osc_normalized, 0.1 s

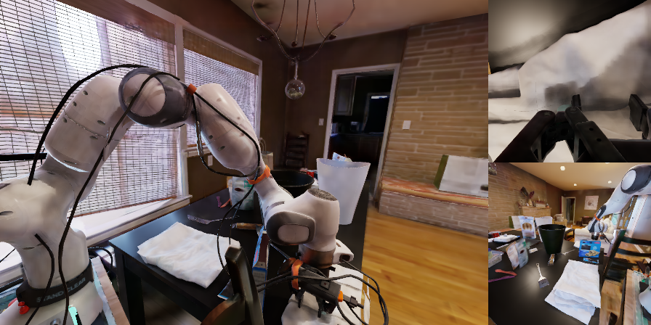R 466 -413 21, 0 0 -100, -16 99 0, 50. Camera 1 -601 537, 70 68 -21, 70 -71 2

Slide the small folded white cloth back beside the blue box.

[-0.024, 0.014, 0.002, 0.002, 0.023, -0.006, -0.12]
